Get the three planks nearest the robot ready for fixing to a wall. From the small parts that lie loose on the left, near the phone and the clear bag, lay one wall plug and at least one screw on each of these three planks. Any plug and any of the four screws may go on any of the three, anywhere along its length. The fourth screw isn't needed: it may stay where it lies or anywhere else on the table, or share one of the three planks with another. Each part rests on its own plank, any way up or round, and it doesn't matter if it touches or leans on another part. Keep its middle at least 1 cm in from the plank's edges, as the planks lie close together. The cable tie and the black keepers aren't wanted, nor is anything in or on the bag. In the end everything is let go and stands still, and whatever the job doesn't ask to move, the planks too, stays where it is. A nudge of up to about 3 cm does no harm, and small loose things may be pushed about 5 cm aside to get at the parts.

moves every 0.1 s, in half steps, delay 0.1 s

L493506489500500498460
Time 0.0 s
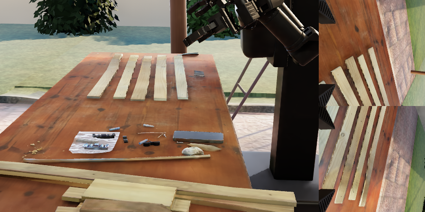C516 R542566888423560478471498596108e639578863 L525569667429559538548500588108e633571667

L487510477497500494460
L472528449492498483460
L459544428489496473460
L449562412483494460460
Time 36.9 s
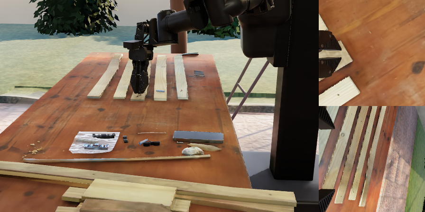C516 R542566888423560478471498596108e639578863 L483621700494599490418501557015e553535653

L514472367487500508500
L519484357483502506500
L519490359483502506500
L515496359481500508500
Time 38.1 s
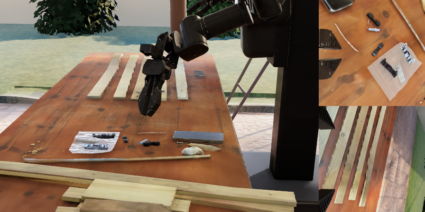C516 R542566888423560478471498596108e639578863 L491618614477586454420510559018e588527638

L522518382490498503500
L516514417
L513508444
L503504477
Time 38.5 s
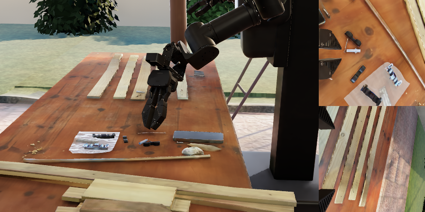C516 R542566888423560478471498596108e639578863 L494621593475582449419512558018e589527637

L499502494
hold
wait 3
L495502491
L488502481
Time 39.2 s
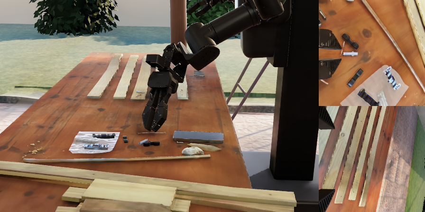C516 R542566888423560478471498596108e639578863 L494621591476582449419512558018e587528638

L477506462
L468510450
L479512458
L491512473
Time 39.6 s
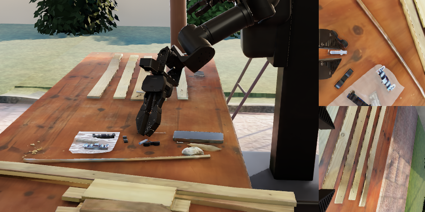C516 R542566888423560478471498596108e639578863 L489623584475583449420512558018e581529639

L499514488
L500510498
L502506500
L500504500
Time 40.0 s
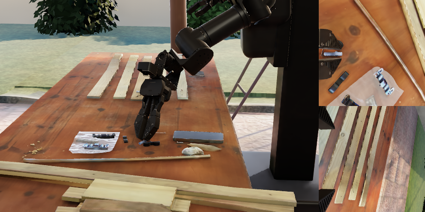C516 R542566888423560478471498596108e639578863 L489626582476582449419512558018e578530640

L498504500500500500482
L498502500500500500482
L500500500500500500489
L500498500500500500494
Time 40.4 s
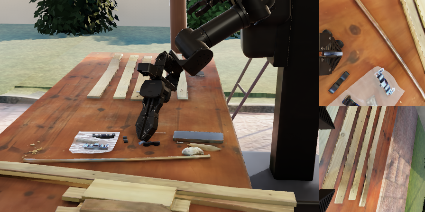C516 R542566888423560478471498596108e639578863 L489626582476582449419512558007e578530640

L500490500500500500494
L500482500500500500494
L497462506
L496448515
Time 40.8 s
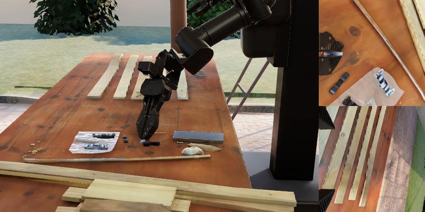C516 R542566888423560478471498596108e639578863 L490624582477583449420513558007e579530640

L494456517
L494470515
L497486510
L497492504
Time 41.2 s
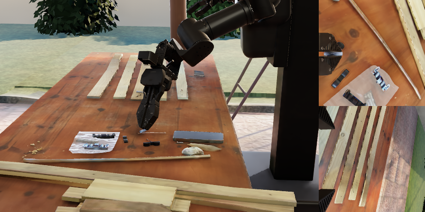C516 R542566888423560478471498596108e639578863 L489618585476583449420513558007e583528639

L498496500
L498496498
L498496498
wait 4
L504498514
L507494527500504500494
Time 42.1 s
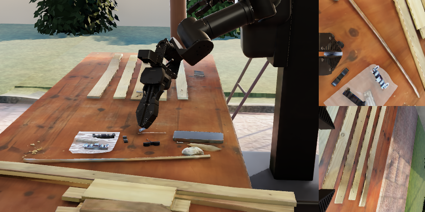C516 R542566888423560478471498596108e639578863 L490617585476582448419513558007e585528638

L514492565502514502494
L523490592502520502494
L531492621504532501494
L533492637506540501494
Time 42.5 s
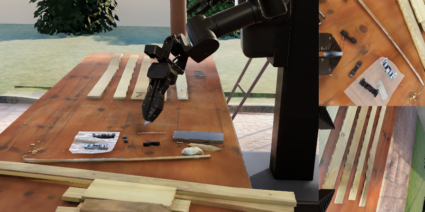C516 R542566888423560478471498596108e639578863 L493615598470582452426512566007e593526637

L538492642506544499494
L536492645506546501494
L536492645506550501494
L540496644506552499494
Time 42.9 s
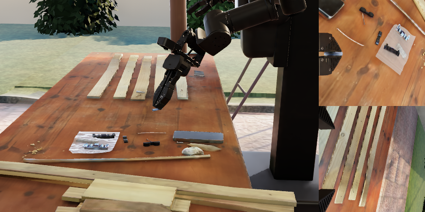C516 R542566888423560478471498596108e639578863 L500612626456583466450509586007e609523638

L542498642506552501494
L544498642506552501494
L546504642506552499494
L544506642506550499494
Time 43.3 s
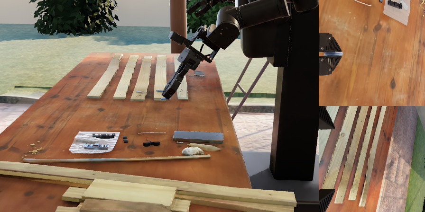C516 R542566888423560478471498596108e639578863 L508611654446583488486505599007e618521640

L545508640506546499494
L547510641506544499494
L547514641506538497494
L547518641506536497494
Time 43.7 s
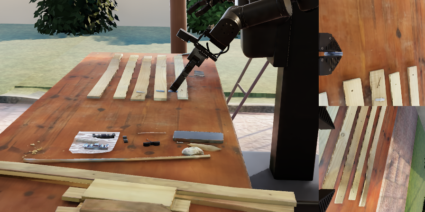C516 R542566888423560478471498596108e639578863 L516612682445583508519502598007e620521640

L544526632504526500494e463524490
L543534618504514498494e448530488
L531536589504506498494
L521536558
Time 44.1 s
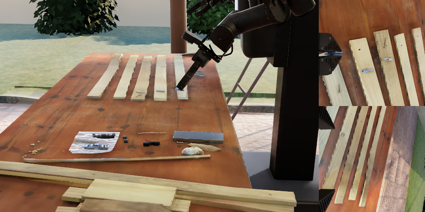C516 R542566888423560478471498596108e639578863 L523617706447583517533501594007e613524638

L516532528
L511526511
L506514501500500498514
L506506501500500498514
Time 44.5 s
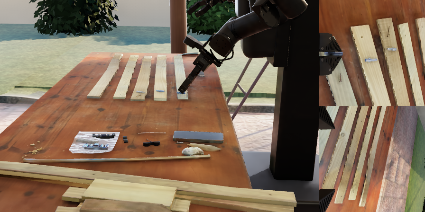C516 R542566888423560478471498596108e639578863 L525622711447583518533500594007e606527637

L504504501500500498512
L504504501500502498505
L504502501
hold
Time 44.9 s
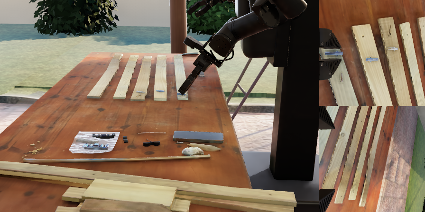C516 R542566888423560478471498596108e639578863 L525622711448583519534500594019e606527637

hold
hold
L499488494
L499474488
L486460451498502500500
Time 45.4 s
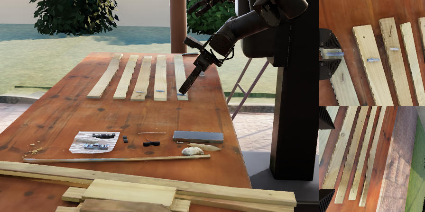C516 R542566888423560478471498596108e639578863 L526621710449584518534500594019e609525638

L478454418496504500500
L465460377488504499500
L465470361483508496500
L461478350479510494500
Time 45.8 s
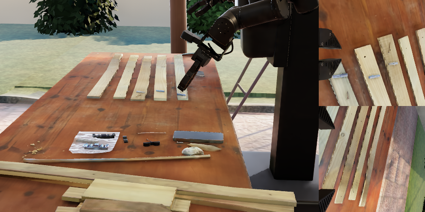C516 R542566888423560478471498596108e639578863 L523615693452586518539503592019e618522640

L463484349477510493500
L466492351477510491500
L468496355476512489500e473498493
L472500354474514489500e467500492
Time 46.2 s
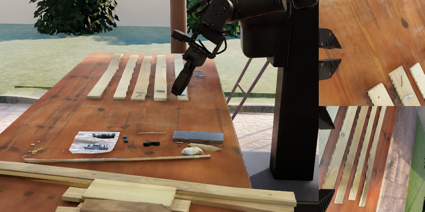C516 R542566888423560478471498596108e639578863 L517613662459591507548514586019e616518639

L468498357477514491500
L473504358476514489500
L472508356476514487500
L475510358478512487500
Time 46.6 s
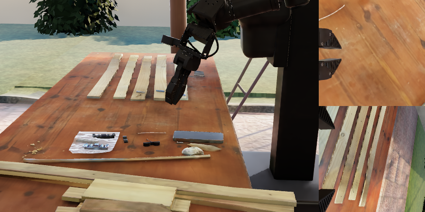C516 R542566888423560478471498596108e639578863 L511613633467594495560525576019e608518638

L474510356478512489500
L474512354481510490500
L474514356483508492500
L478516368485506494500
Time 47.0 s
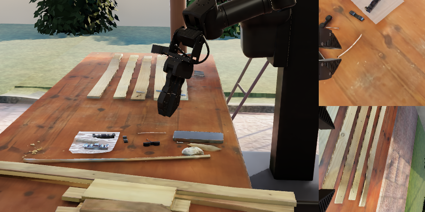C516 R542566888423560478471498596108e639578863 L505615604473595484569531566019e597521637

L483516381489504495500
L490512417494502497500
L497508444
L499506474
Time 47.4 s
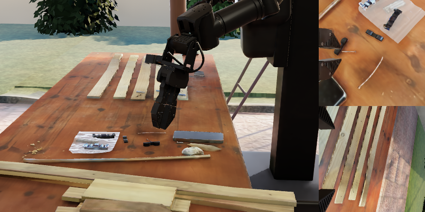C516 R542566888423560478471498596108e639578863 L501617584475594479572533561019e585526638

L501504492
hold
hold
hold
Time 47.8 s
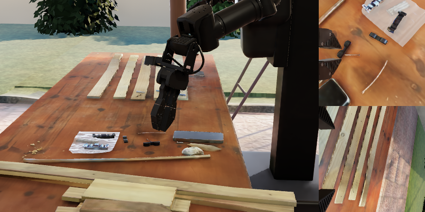C516 R542566888423560478471498596108e639578863 L501618581475594478572533561019e582528639

L491506507502500498500
L479512513503500496500
L464526520507500491500
L455534524511500489500
L466532516507500495500
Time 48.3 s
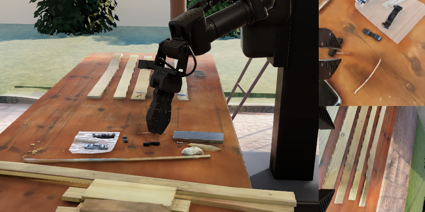C516 R542566888423560478471498596108e639578863 L497622585481597482574526562019e576531641

L486524500
L503516490
L500512500
L500506500
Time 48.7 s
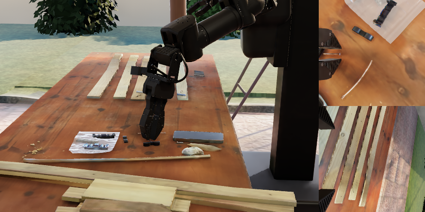C516 R542566888423560478471498596108e639578863 L493627586482597484574524563019e567536644

L502504498
L500504500
L500506500
L500506500500500500481
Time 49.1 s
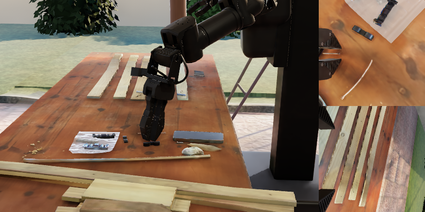C516 R542566888423560478471498596108e639578863 L494628586482597484574524563019e567536645

L500506500500500500481
L498506502500500500488
L498502502
L500494504
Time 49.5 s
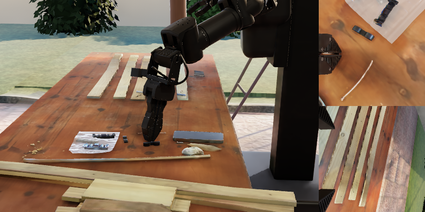C516 R542566888423560478471498596108e639578863 L494628586481597484574525563004e567536644

L500484504
L499464508
L497450512
L494456517
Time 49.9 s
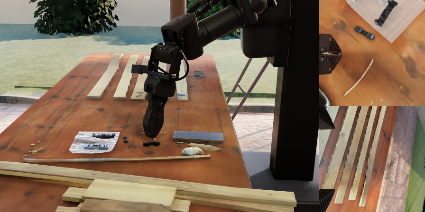C516 R542566888423560478471498596108e639578863 L495624587483597484574524563004e570534643

L492472519
L495486511
L495492505
L496496500
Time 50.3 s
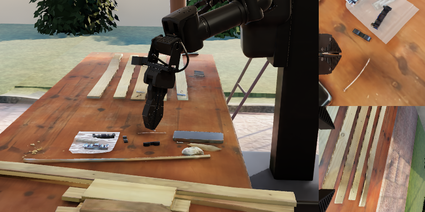C516 R542566888423560478471498596108e639578863 L494619589482597484574524563004e574531641

L498496500
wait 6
L500498514
L502496530500502498497
L503492572501510496497
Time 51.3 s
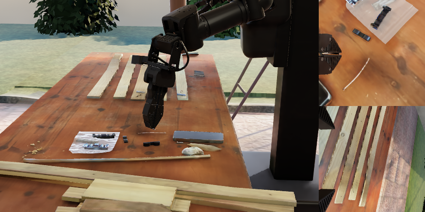C516 R542566888423560478471498596108e639578863 L495619592482597484574524563004e577529640

L504488602501516496497
L506488632503524496497
L508488646503530494497
L509488652505534491497
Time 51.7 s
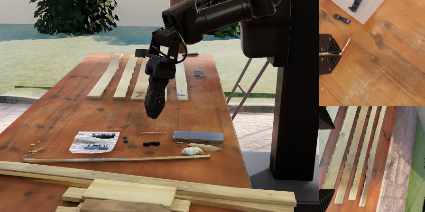C516 R542566888423560478471498596108e639578863 L496616611484598487581521554004e583526638

L509490652505534489497
L508492650503536490497
L508494650505538489497
L509496652505538489497
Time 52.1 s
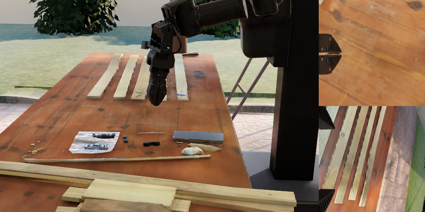C516 R542566888423560478471498596108e639578863 L499614645490599494595511530004e584526638

L510498648505536491497
L511502652505534491497
L512504650503532492497
L512508652503530492497
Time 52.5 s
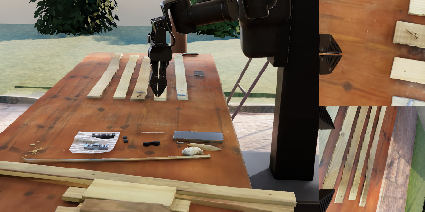C516 R542566888423560478471498596108e639578863 L501614675496600497600505507004e575529641

L514514647503528492497
L513524635503520494497
L513532625501512496497
L511538589500506498497e442518537
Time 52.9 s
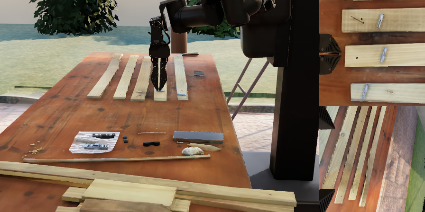C516 R542566888423560478471498596108e639578863 L502617700499600499600501494004e563534646

L511542559e461512527
L505530522
L503522508
L504514500500500498514
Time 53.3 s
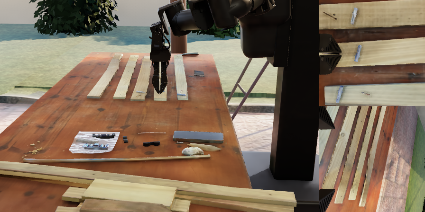C516 R542566888423560478471498596108e639578863 L504623711499600500600501492004e555537652

L504508501500500498510
L502506502500500498507
L502506500
L504504500
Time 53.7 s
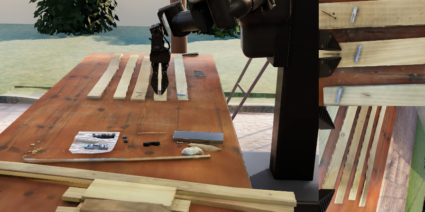C516 R542566888423560478471498596108e639578863 L503624710499600499600500492013e555538652

L504504501
L502504502
L502502500
hold
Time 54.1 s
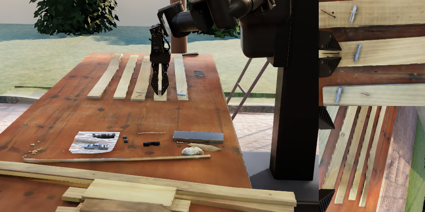C516 R542566888423560478471498596108e639578863 L504625711500600499600500492013e555538652

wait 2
L502484498
L502470498
L510436481500502502540
L522410465500502504540
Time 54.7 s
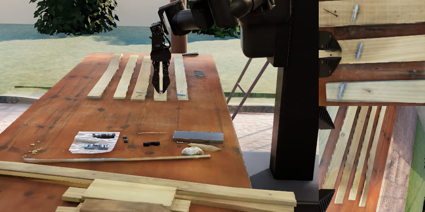C516 R542566888423560478471498596108e639578863 L506621709502600499600498492017e557536650

L540406435500500504540
L560416416502500504530
L565440405500500504519
L562458414500500502510
